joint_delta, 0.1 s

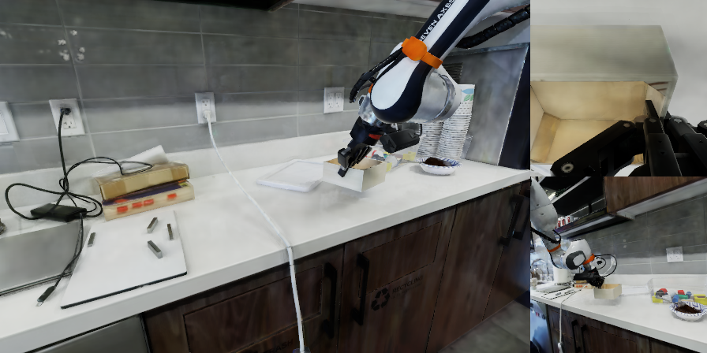R joints 21 9 -9 -140 16 176 -16, 586 106 94, 44 11 -89, -22 98 1, 5. Camera 48 620 327, 85 -42 -32, -45 -89 -3

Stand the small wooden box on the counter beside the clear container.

R439548567508561543442495
